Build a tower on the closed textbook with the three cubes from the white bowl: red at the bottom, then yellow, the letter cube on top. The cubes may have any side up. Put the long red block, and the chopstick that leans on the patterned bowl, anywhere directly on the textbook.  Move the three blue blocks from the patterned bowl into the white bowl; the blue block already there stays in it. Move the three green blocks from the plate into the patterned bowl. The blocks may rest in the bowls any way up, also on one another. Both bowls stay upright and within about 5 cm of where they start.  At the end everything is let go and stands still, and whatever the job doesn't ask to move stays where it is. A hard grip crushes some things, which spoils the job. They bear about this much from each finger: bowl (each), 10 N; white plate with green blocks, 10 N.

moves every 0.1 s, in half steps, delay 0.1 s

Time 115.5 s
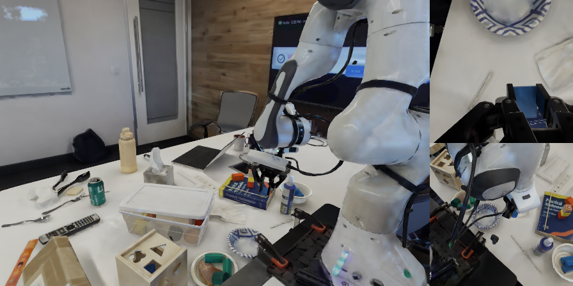C521 R557623451494600499417496555028e581463397

R592416599484528499490
R591418601484530499490
R591420605484532499490
R591422605484532499490
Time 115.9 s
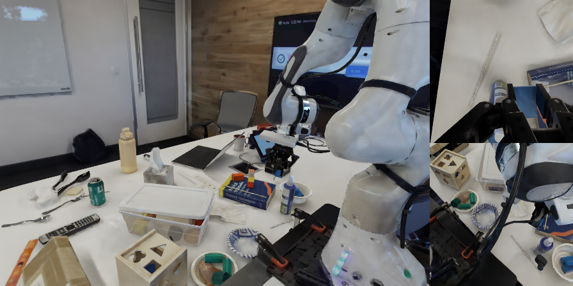C521 R574612469495600495425500566028e587461394

R587424607484532499490
R587440611482532499490
R586452615482534498490
R571518606482534498490
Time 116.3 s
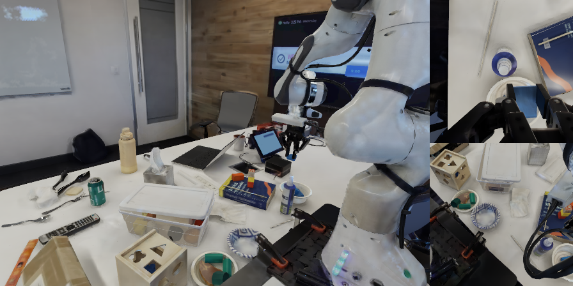C521 R590600486495599490435504576027e591464398

R556576596482532498490
R527634562482530496490
R505668536482530496490
R490672519484528495490
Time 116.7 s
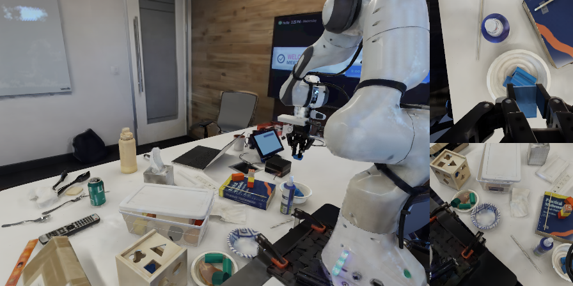C521 R602610499494599485447510584027e595474413

R483664515490526495490
R483636513492522495490
R483614513494520497490
R481586516496516496490
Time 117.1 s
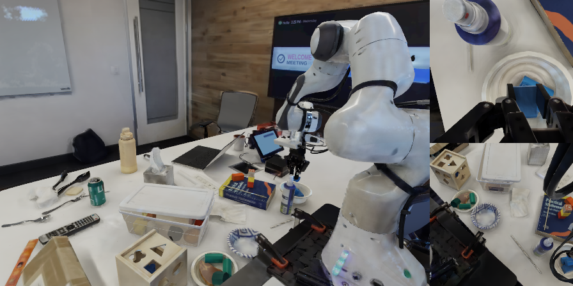C521 R602637499494598479456516588027e596490427

R483568515498514496490
R483552515500512496490
R483542513500510498490
R483532509500508498490
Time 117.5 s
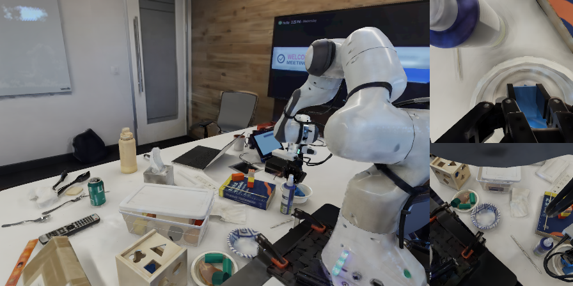C521 R602650499494597478459518589027e596500432

R485526507500508498490
R484510503500506498490
R484498501500506498490
R484488501500506498490
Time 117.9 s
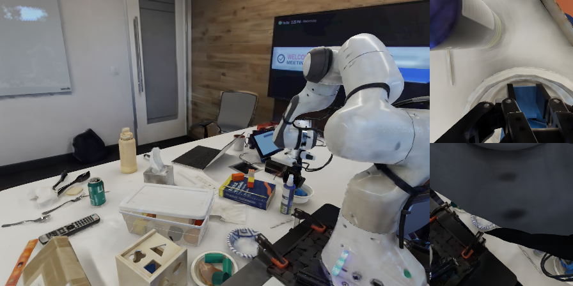C521 R602656499494597477460518590027e597505434

R484484503500506498490
R484482503500506498490
R484482503500506498490
R484482503500506498490
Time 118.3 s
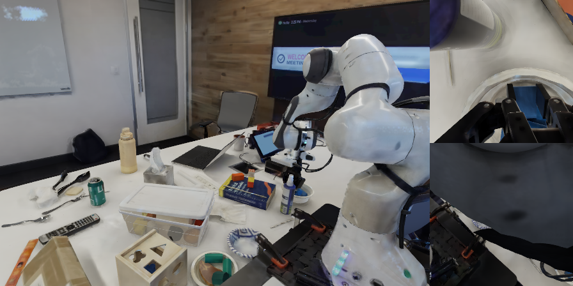C521 R602657499494597478460518590027e596505435

R486482501
R490484499
R496486496
R500488494
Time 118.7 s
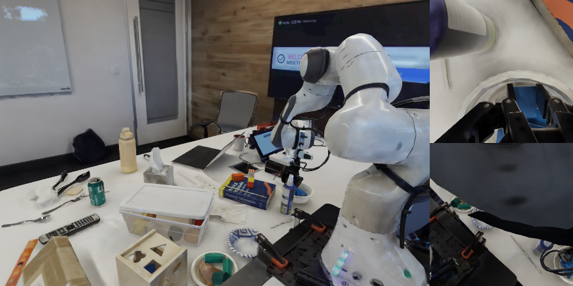C521 R600656500494597478462518591027e594505435

R501492490
R503496488
R501498488
R499500490
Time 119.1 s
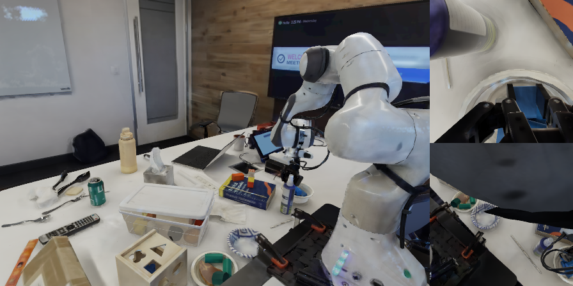C521 R600654500494597478462518591027e594504434

R498500494
hold
hold
hold
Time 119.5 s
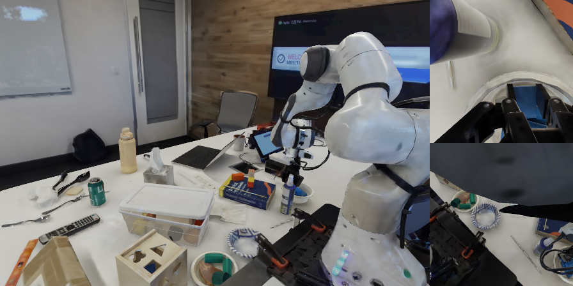C521 R600654499494597477462519591027e594503434

hold
R501484494502502506490
R505470486505504510490
R511472469507506515490
R518478454510506519490
R524492446512506521490
R523504442512506519490
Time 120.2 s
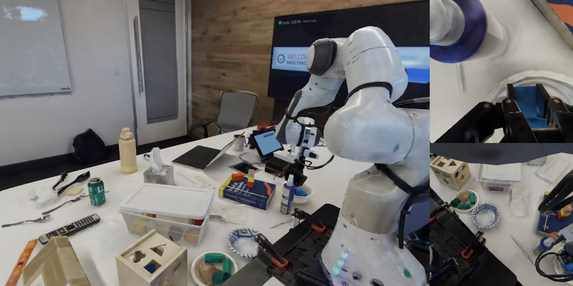C521 R601651495487597479465515592027e598499431

R519516460511504515490
R510524481509502511490
R501520494507500507490
R496516500506500503490
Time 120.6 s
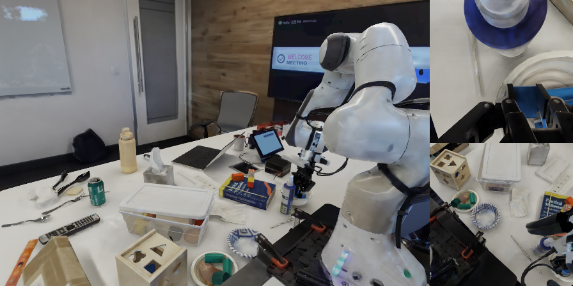C521 R605652488478596482467510594027e606496429

R494514504506498501490
R497514506506498501490
R499512508506498501490
R501512508
